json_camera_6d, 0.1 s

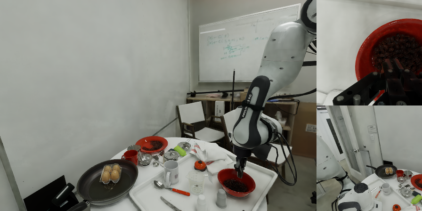R 395 334 736, 6 97 24, -70 21 -69, 8. Camera 606, -6 -97 -24
{"arm": {"position": [0.395, 0.334, 0.736], "rotation": [0.716, 0.126, -0.687, -0.695, 0.213, -0.686], "gripper": 0.008}}

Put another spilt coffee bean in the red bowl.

{"arm": {"position": [0.387, 0.351, 0.738], "rotation": [0.692, 0.133, -0.710, -0.719, 0.211, -0.662], "gripper": 0.000}}
